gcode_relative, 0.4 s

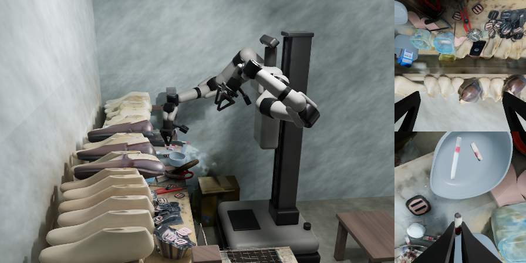R 493 -68 108, 2 2 -100, 32 95 2, 6. L 276 247 407, 57 -3 -82, 2 100 -2, 89. Camera 512 1806 859, -9 -94 -34, -100 9 0

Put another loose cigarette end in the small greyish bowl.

T1 G91 G1 X1.4 Y-1.1 Z0.0 A-0.2 B0.0 C-0.1 S2.1
